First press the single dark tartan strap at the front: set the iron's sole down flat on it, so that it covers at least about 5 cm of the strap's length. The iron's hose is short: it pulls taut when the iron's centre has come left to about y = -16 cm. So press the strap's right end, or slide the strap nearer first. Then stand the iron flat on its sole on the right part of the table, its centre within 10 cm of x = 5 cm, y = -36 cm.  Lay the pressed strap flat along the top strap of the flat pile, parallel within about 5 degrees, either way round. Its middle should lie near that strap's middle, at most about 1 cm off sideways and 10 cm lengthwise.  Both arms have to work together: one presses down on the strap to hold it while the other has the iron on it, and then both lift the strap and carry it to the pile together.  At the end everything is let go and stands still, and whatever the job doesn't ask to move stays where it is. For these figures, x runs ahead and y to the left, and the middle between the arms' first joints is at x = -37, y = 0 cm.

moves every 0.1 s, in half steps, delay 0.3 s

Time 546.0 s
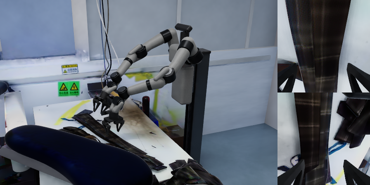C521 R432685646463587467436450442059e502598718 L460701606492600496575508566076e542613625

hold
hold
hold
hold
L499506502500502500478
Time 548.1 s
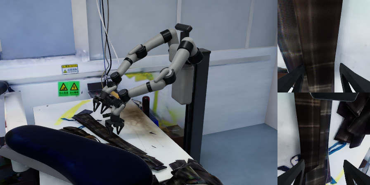C521 R432685646463587467436450442059e502598718 L462706608493600496577508563053e542615625

hold
hold
hold
hold
L500502500
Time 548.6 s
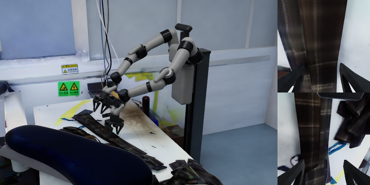C521 R432685646463587467436450442059e502598718 L461705607492600496576509564053e542615625

L500504500
L501504503500500500460
L501502503500500500460
L500500500500500500461
L500500500500500500461
L499500502500500500461
L500496500
L500492500
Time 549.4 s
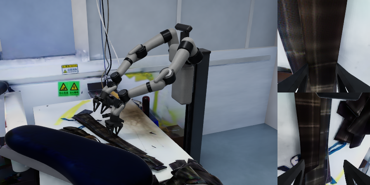C521 R432685646463587467436450442059e502598718 L461706607492600496576509564040e542616625

L502490501
L501490503502502501490
L500492500
L497494497
L495496496500498500490
L492496493
L490494492
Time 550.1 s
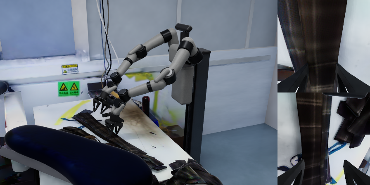C521 R432685646463587467436450442059e502598718 L461705607491600496576509564040e543615625

L493496495
L492496497
L491496495501498498490
L493496495
L496496500
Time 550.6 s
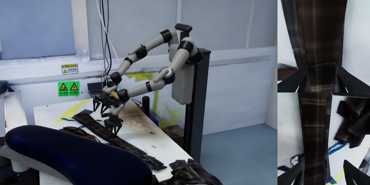C521 R432685646463587467436450442059e502598718 L459705605491600496576509565040e541615626

L497496503
L498496499
L500496500
L500496500
L500496500
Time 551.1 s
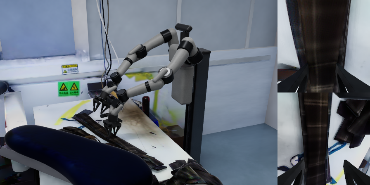C521 R432685646463587467436450442059e502598718 L458705605492600496575509565040e540615628

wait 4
L500504500
L500508500
L499508502
L498508499
L497508501
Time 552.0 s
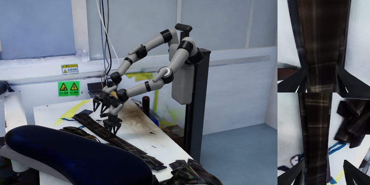C521 R432685646463587467436450442059e502598718 L458704605492600496575509565040e539615628

L499510502
L499506502501500503514
hold
hold
L499502502502500501494
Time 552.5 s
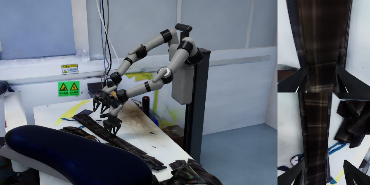C521 R432685646463587467436450442059e502598718 L458705605492600496575508565040e539615628

L496502505502500501491
L499502502500500500495
hold
hold
hold
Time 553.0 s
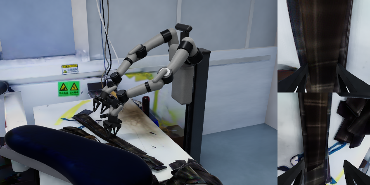C521 R432685646463587467436450442059e502598718 L458705604492600497575509565043e539616628

L501502498500500500508
L500502500500500500508
hold
hold
hold
hold
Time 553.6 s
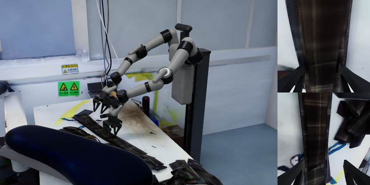C521 R432685646463587467436450442059e502598718 L458706605492600497575508565050e539616628

L501492498
L501486498
L500478500
L501472503
L517458489498502499516
L534450470501502498516
L540460455499500497518
L534476459497498497510
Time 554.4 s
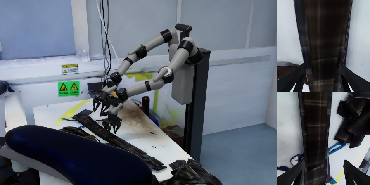C521 R432685646463587467436450442059e502598718 L458701605490599497575509565053e541614626

L525490484500500496506
L518496502
L517498500
L517498495
L516498497
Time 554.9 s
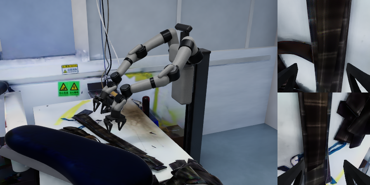C521 R432685646463587467436450442059e502598718 L463693597490599496574510566074e547609619

L514498503
L512498502
L513498499
L512500502
L511504506
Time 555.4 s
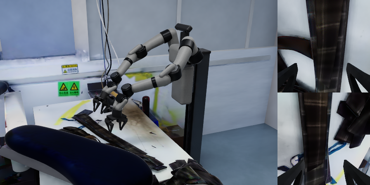C521 R432685646463587467436450442059e502598718 L465692595490599496574510566074e549608617

L508504512
L507506511
L507506509
L508504507
L504502506
